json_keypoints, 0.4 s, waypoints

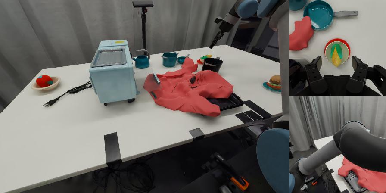R 781 -426 142, 29 19 -94, 52 -86 -1, 63. Camera 145 386 407, 72 -29 -63, -40 -92 -4
{"arm": {"points": [746.6, -448.1, 254.8, 759.9, -390.4, 142.4, 802.8, -461.2, 141.7]}}

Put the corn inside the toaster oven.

{"arm": {"points": [750.3, -450.0, 225.0, 763.3, -393.3, 112.2, 806.6, -463.7, 112.1]}}
